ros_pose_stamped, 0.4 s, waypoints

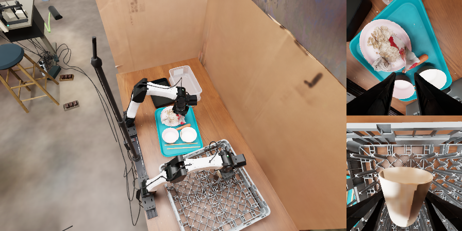R 474 -301 148, 21 2 -98, 7 -100 -1, 69. L 361 161 132, 2 6 -100, 76 -65 -2, 39. Camera 91 -505 1277, 16 50 -85, 95 -31 0
right_pose: {position: {x: 0.4739, y: -0.3007, z: 0.1478}, orientation: {x: -0.994, y: -0.034, z: -0.106, w: 0.006}}
right_gripper: {position: 0.0685}
left_pose: {position: {x: 0.3615, y: 0.1612, z: 0.1319}, orientation: {x: -0.908, y: -0.417, z: -0.022, w: 0.021}}
left_gripper: {position: 0.0391}

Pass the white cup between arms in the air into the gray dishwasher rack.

right_pose: {position: {x: 0.4741, y: -0.3006, z: 0.1396}, orientation: {x: -0.993, y: -0.051, z: -0.103, w: 0.005}}
right_gripper: {position: 0.0275}
left_pose: {position: {x: 0.3634, y: 0.1619, z: 0.1232}, orientation: {x: -0.901, y: -0.432, z: -0.021, w: 0.021}}
left_gripper: {position: 0.0403}
